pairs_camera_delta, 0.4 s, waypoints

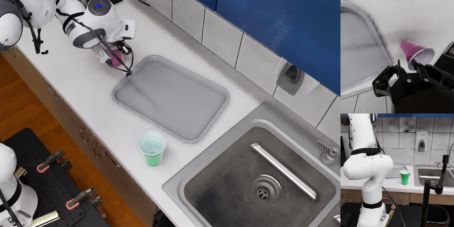R -195 -261 1364, 6 20 98, -64 -74 19, 45. Camera 1063, 0 -58 -81

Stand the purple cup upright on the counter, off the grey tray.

position x=-20 y=-5 z=-76 rotation rx=+0.7 ry=-0.8 rz=+0.7 grip=+40
